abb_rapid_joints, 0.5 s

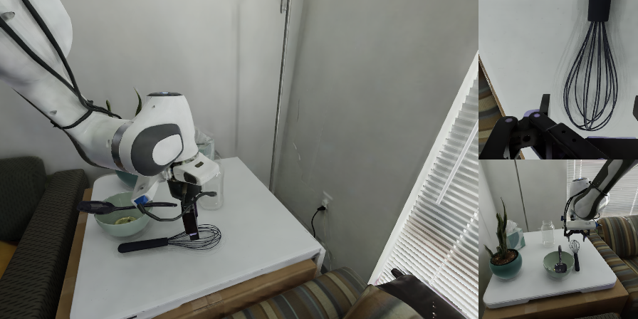R joints 2 47 -3 -99 -7 151 51, 679 -20 66, 8 -10 -99, 72 70 -1, 85. Camera 330 -350 508, 77 46 -45, 53 -84 6
MoveAbsJ [2.4,47.4,-3.2,-99.3,-7.1,151.1,51.2], vmax, fine, tool0;
g_MoveTo 84.7;

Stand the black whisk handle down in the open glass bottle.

MoveAbsJ [1.7,55.6,-3.1,-92.6,-6.8,152.9,51.0], vmax, fine, tool0;
g_MoveTo 84.4;
